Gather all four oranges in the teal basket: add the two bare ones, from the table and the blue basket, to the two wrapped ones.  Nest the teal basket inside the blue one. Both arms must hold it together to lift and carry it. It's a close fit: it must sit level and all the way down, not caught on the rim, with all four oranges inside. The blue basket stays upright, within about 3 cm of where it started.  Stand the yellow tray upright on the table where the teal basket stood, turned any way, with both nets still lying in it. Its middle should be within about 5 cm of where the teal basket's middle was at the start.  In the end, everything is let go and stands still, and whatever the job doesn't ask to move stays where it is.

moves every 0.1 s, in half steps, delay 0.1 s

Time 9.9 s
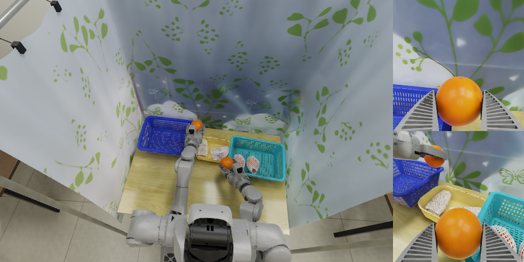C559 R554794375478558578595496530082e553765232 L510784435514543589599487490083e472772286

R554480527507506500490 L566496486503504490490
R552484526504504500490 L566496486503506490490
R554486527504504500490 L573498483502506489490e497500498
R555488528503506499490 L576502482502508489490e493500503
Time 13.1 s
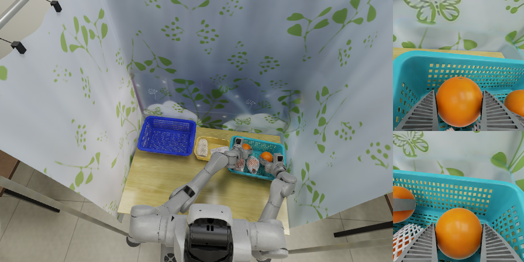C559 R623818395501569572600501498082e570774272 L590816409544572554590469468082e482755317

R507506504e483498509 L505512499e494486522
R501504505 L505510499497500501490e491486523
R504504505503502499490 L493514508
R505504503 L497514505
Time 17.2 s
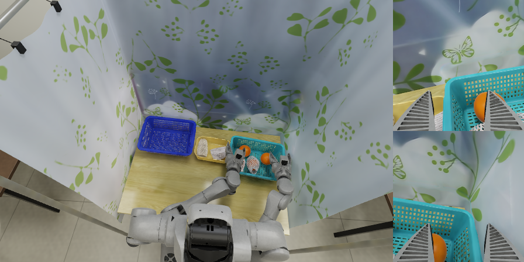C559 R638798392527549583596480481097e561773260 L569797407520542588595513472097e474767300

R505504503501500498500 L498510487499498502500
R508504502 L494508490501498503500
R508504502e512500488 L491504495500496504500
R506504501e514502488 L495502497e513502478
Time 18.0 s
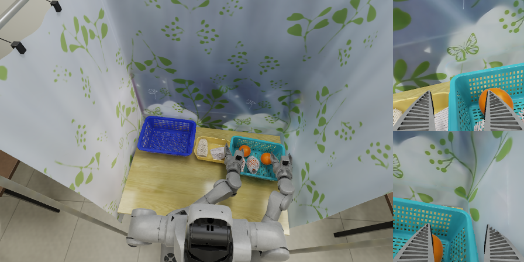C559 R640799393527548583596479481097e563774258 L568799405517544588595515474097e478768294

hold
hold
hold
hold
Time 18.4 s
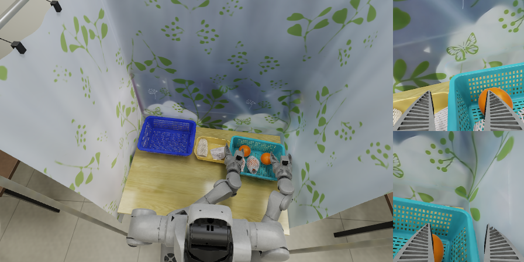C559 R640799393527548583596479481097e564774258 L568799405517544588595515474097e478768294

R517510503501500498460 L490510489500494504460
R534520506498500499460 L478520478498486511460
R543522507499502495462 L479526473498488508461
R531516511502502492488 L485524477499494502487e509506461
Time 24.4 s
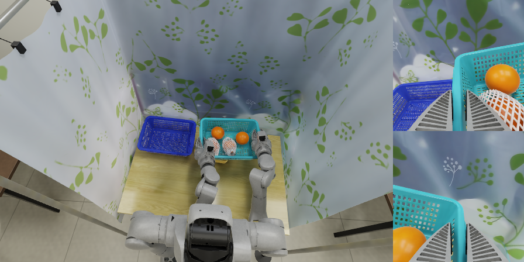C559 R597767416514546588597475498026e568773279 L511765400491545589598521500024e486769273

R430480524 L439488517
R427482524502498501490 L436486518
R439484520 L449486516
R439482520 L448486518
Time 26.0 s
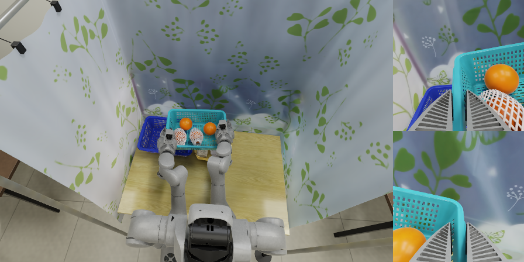C559 R550763429515546587597476497026e530758283 L464762413492546588598520499023e473772283

R435494515 L440490527e476502516
R442494515501504498490 L447492527
R439496517 L443494529502506501490
R455496513 L459492522
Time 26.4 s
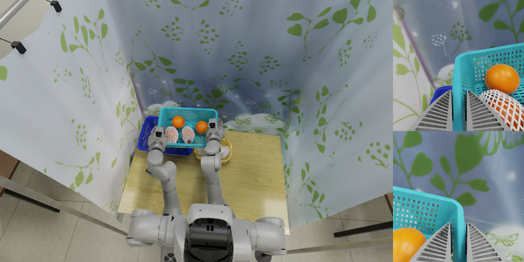C559 R537765432516546587597476495026e529757284 L451764418493546588598519498023e467773286

R457496514503504499490 L460494525
R444500516 L448500529503504499490
R456496511 L462498521
R458498512504502498490 L463500522503504502490
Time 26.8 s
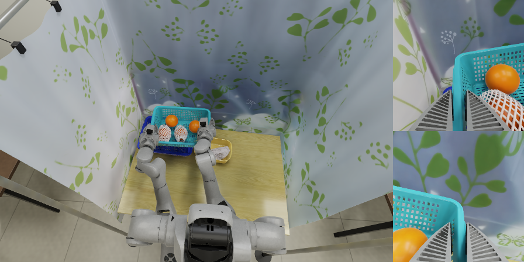C559 R527767434517547587597476493026e529755287 L441765422495546588598519496023e460773288

R445506514503504499490 L449508528504506500490e452500502
R445506514501504498490 L450508526e450498503
R448514513 L452512525501504503490
R445522514503504499490 L449522528502506501490
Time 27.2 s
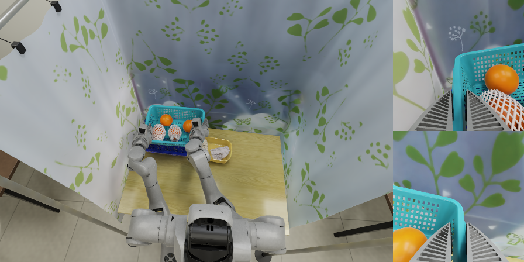C559 R518770436520547586597476491026e529754291 L431769425497546589598519493023e453773287

R443526513 L448528529502506501490
R453534512503504499490 L459538527502506501490
R462542510504504498490 L464546525503506502490e476500486
R470536508 L475538518e479500485
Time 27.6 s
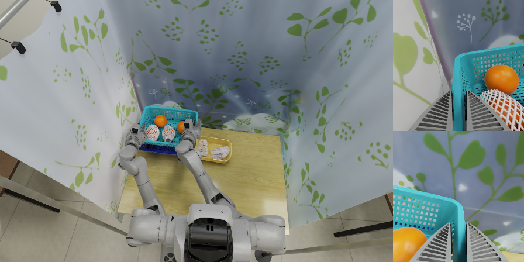C559 R507780438523546586596475488025e529753294 L421778431501546589598519490023e449773286

R476542505503502499490 L482544510
R482550503 L485552510
R488532500 L493538508
R493528500 L498532503501502498490
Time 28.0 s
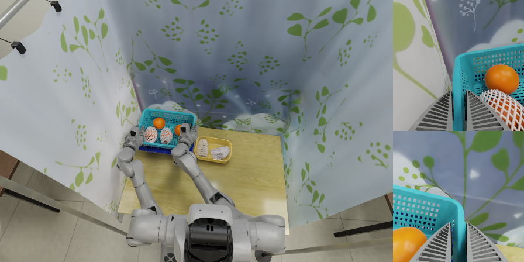C559 R504789439524546586596475487025e529753294 L418787432501546589597520489023e448773284

R495530501503502499490 L498532503
R496526500 L499530502
R500518500 L503524502
R500514500 L505518503e494500487
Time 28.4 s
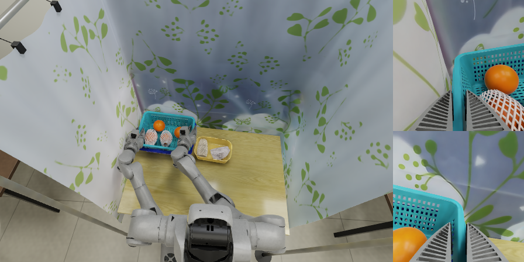C559 R503796439524546585596475486025e529753294 L417794432502546589597520488022e448773282

R500516500e511508504 L503520502e492500486
R500510500e511508504 L502512501
R501504503 L503506502
R500500504 L504502505
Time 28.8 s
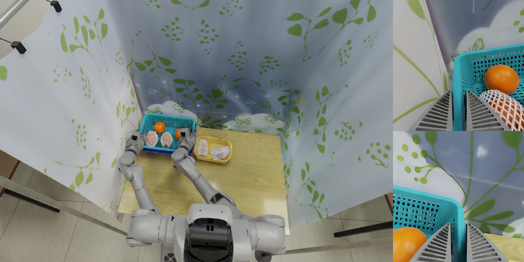C559 R504800438525546585596475486025e531754294 L417798432502546589597520488022e447773280

R501502503 L503506502
R499500502 L503504502
R499500502 L502504504
R499502502 L502506504
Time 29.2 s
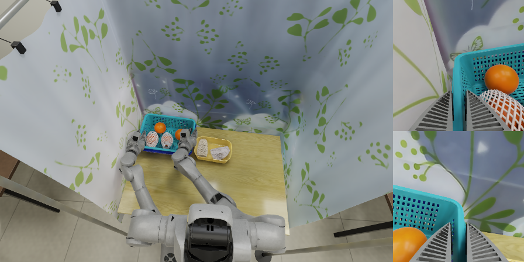C559 R504802438525546585596475486025e531754294 L418800432502546589597520488022e448773279

R496498502 Le491500492
R496494502 Le490498494
R495492501 L499494502
R495492501 L499494502
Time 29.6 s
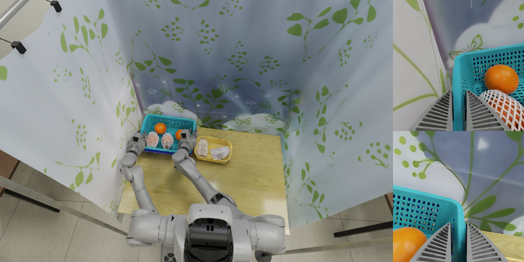C559 R505803438525546585596475486025e531754294 L418802432502546589597520488022e447773278

R496490502 L499492502
R496490502 L501492503
R496490502 L501494503
R497490501 L501494503
R497492501 L501494503
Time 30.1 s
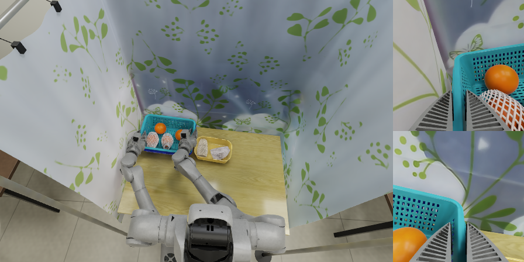C559 R505803438525546585596475486025e531754294 L418801432502546589597520488022e447773278

R497494501 L499496502
R497494501
R497494501
R497494501500500500514 L502496501500500500514
R497494501500500500514 L502496501500500500514
R497494501500498500513 L502496501502500501513
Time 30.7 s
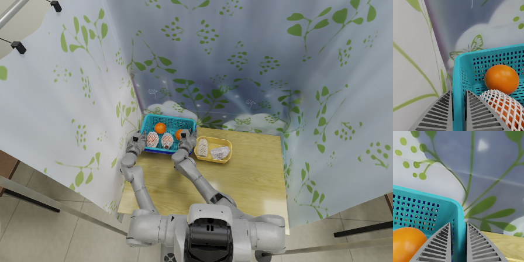C559 R504803438525546586596475486030e531754294 L418801432502545589597519488027e447773278

hold
R501504498 L501504498
R499506497 L501506498
R499506497 L501506498
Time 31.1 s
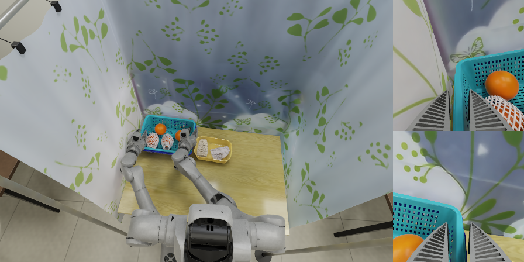C559 R504801439524545586596475486037e532755294 L418800433502544590597520488034e447773278

R505480491507496504500 L500500496
R510454483513492510500 L500496496
R532448477517490515500 L500492496
R549454476519492516500 L500490496
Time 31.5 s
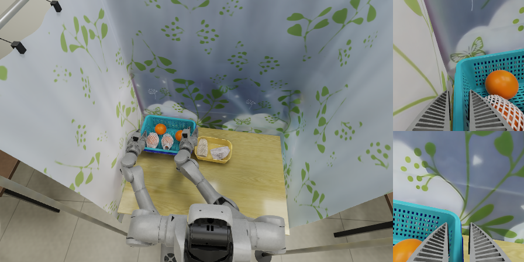C559 R505795437519541589597481488037e536760289 L418800432501545590597520488034e447773278

R548468477516494512500 L500492496
R554480479513496513500 L501490494
R565486480510498515500 L501488491499498502500
R571490482508502514500e539522451 L501488491
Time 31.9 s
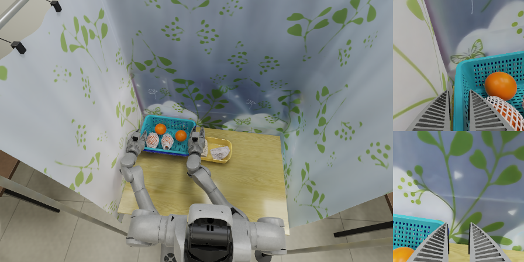C559 R514788433511532594599491491037e548769279 L418798431501544590597520489034e447773277

R568496480505502512500e528516454 L501488491
R570502476502502513500 L500486488
R563502479500502512500 L502486489501498503500
R562506478498502511500 L503486488
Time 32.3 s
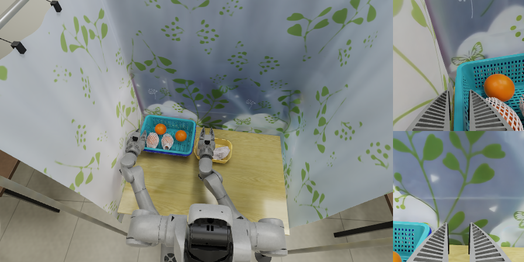C559 R528786430510530595599500490037e554772271 L419795430501544590597520489034e447774276

R567506477496504511500 L501486487e488498486
R557508478495504509500 L498488487e484498488
R554510476494502510500 L499486486
R562512474491502511500 L502482485
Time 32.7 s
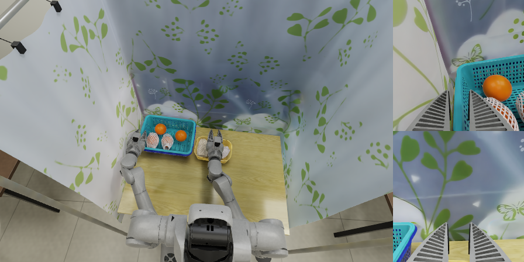C559 R540788426509533594599507488037e559773265 L419792427499544590597521490034e446774274

R549508480493502508500 L503486488
R543510479493500508500 L504486486
R553514473490500508500 L506484482
R559516472488502509500 L507482481
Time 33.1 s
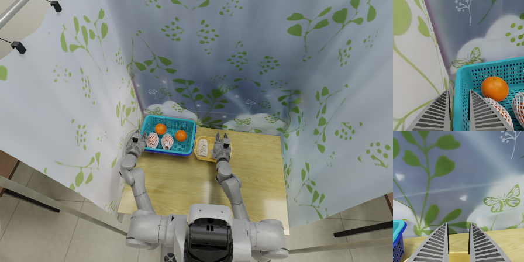C559 R550790422508539592598512486037e561774262 L420789425500544590597521490034e446774273

R550518471489502510500e497498489 L508482479
R542518476490500508500 L508482479498502499500
R535522477489500510500 L508484479
R531522479490500508500 L505482480
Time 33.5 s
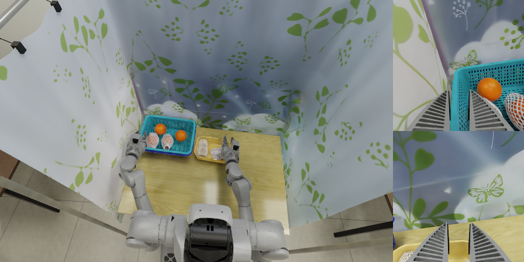C559 R561794417507546588597517484037e562774260 L422785421501544590597520489034e446774271

R525520482491500507500 L505482480
R513512489495500504500 L505488487
R509510493496500502500 L503492488
R509512493495500504500 L503490488e489498491
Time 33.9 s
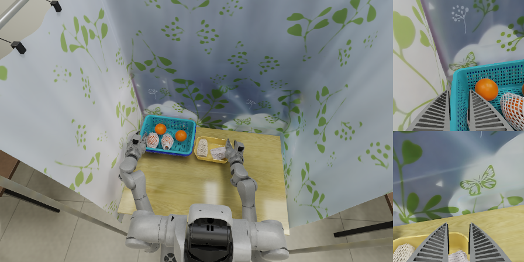C559 R565798414505551586597519483037e563774260 L423782418501544590597520489034e446774269

R511512493 L503490488e487498490
R507506497 L502492492500502500500
R505506496 L503492495
R507508497498500503500 L502492492
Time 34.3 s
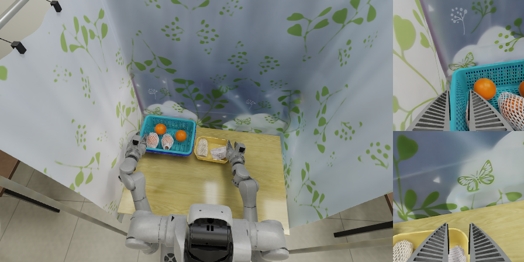C559 R566800413504553585596520483037e563774260 L424781416501545589597520489034e445773267

R507510497 L503490490
R505510499 L503492490
R504508498499500502500 L505492491
R505506499 L503496495
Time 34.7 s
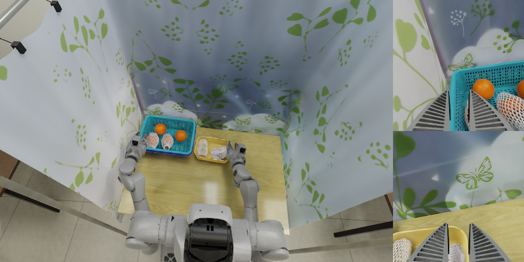C559 R567802412503554584596521483037e563774260 L425779414502544590597519488034e444773267

R503504499
hold
hold
hold
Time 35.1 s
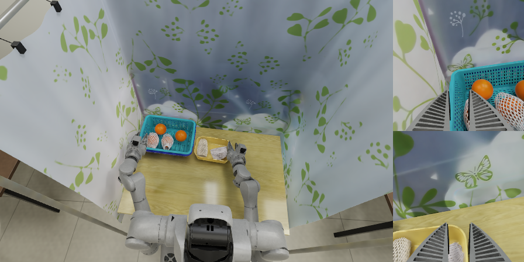C559 R567802412503554584596521483037e563774259 L425779414502544590597519488034e444773266

hold
hold
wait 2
R500518500499500502495
R500538500498500503495
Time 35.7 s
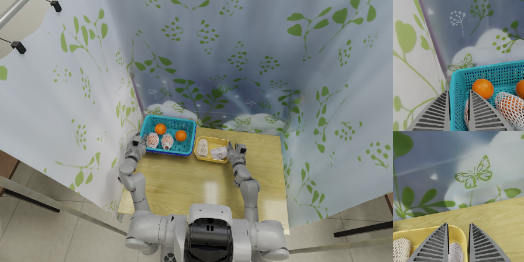C559 R567803412503554584596522483036e564774259 L425779414502545590597520488034e444773266

R501546498
R503540499
R501526498499500502500
R497520498
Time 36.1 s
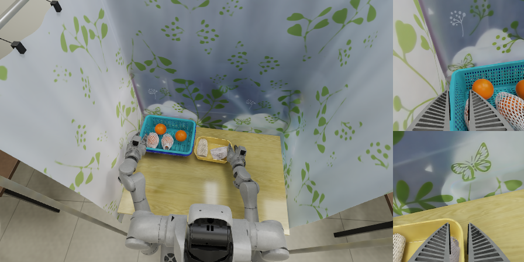C559 R567811412502555584596524482032e565774257 L425779414502545590597520488034e444773266

R496518500
R498520499
R497514501
R496512500497500501500
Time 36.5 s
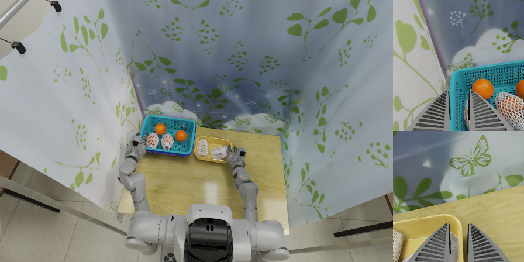C559 R567814412502555584595524482032e565774257 L425779414502545590597520488034e444773266

R496510500
R496510502
R496510502
R495506504
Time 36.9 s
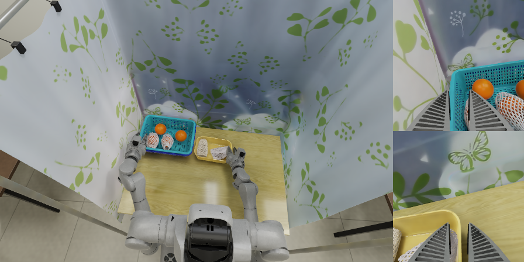C559 R567817411502556583595525481032e565774257 L425779414502545590597520488034e444773266

R496502502
hold
R496498502
R496498502
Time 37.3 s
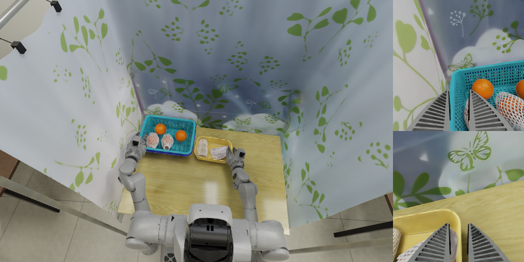C559 R567817412502556583595525481032e565774257 L425779414502545590597520488034e444773266

R497498501
hold
hold
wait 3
R499498502499500502469
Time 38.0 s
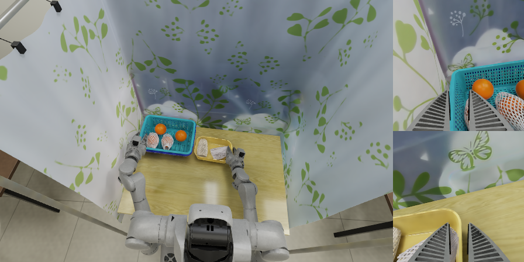C559 R567817412502556583595525482032e564774257 L425779414502545590597520488034e444773266

R499498502499500502469
R500498500502500501488
hold
hold
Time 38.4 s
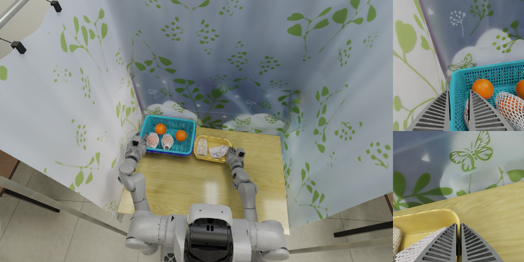C559 R566817412501556583595525482006e564774257 L425779414502545590597520488034e444773266

hold
R507492497497502501496
R513482494
R523464493502504501496
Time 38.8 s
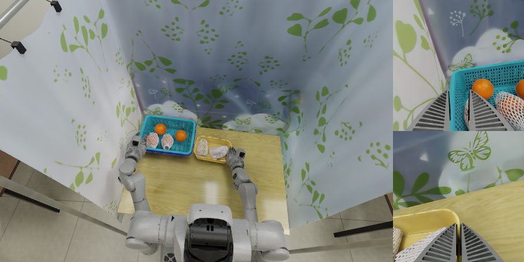C559 R568816411502557582595525481006e564774257 L425779414502545590597520488034e444773266

R531454491
R520472491
R506492494
hold
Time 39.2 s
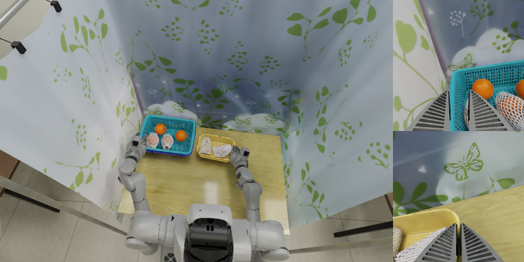C559 R572810410503556583595525480006e565774257 L425779414502545590597520488034e444773266

hold
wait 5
R522500494500502500496
R541502490501504503496
R556504480501504503496
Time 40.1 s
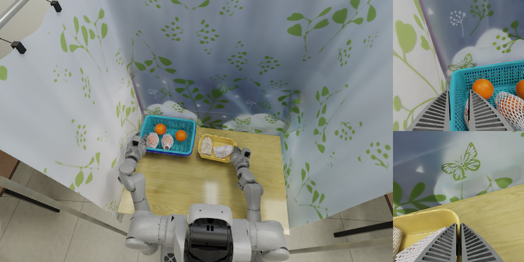C559 R576810409504556583594526478006e566774255 L425779414502545590597520488034e444773266

R561504476500504504496
R555504477501504503496
R554506476501504503496
R560506473500504504496
